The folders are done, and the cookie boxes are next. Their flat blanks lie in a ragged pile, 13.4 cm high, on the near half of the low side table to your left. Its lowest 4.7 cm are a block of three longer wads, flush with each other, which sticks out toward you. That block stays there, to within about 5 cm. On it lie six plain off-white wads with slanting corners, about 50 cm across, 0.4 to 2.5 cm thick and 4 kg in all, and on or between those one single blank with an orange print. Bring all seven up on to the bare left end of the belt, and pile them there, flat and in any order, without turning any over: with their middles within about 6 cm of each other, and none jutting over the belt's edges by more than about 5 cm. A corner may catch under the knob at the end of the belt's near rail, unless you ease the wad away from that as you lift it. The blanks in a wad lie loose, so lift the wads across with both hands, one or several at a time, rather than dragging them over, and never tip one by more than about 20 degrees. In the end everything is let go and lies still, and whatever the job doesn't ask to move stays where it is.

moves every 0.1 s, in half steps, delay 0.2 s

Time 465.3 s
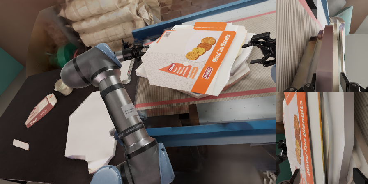C546 R566650404425546548534588467088 L457657477598516510516401502049

R510462491 L502502501498500517513
R510458491 L504504501498500517513
R510456491 L504506501498500519513
R508462492 L502504501499500515500
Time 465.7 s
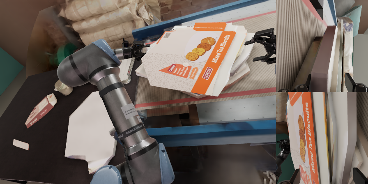C546 R568646403425546548534588467088 L457657477596524510524403503063

R506462492 L502508500499500515507
R507460494 L500508498499500513507
R505456495 L500508498499500513507
R505454495 L500510498497500513507
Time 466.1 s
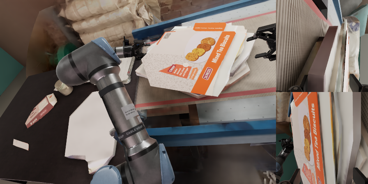C546 R569641402425546548534588467088 L458658477595531510531405503071

R505460495 L500508498498500511500
R505458497 L491504498498498509500
R503458497 L485502497
R503454497 L479500497
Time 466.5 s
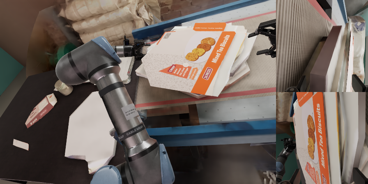C546 R570636402425546547534588467088 L458659477593536509535407504077

R503460497 L479498497
R503454497 L472488496500500500510
R503450497 L468478495500500500510
R503456497 L468466495500500500510
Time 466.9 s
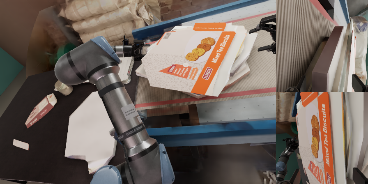C546 R570631402425546547534588467088 L456659477592537510537407504077

R501462498 L468458497500500500510
R501470498 L473454498
R501474498 L475452498
R502478500 L477452499
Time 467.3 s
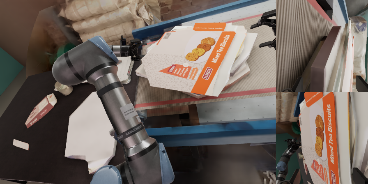C546 R570626401425546547534588467088 L453656476592537509537407505087

R502480500 L479454499
R502484500 L484464500
R500486500 L487464499
R500488498 L489466498
